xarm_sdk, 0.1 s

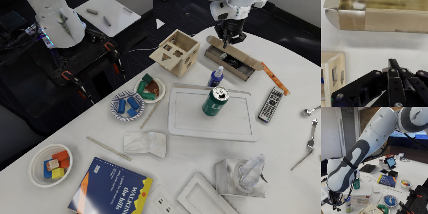R 516 432 188, 2 17 -99, 100 5 3, 0. Camera 693 -178 728, -30 34 -89, 74 68 1
arm.set_servo_cartesian([515.6, 432.2, 188.4, 178.2, -9.5, 93.0])
arm.set_gripper_position(0)

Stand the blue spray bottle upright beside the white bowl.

arm.set_servo_cartesian([513.7, 430.8, 188.9, 178.5, -9.4, 93.0])
arm.set_gripper_position(4)
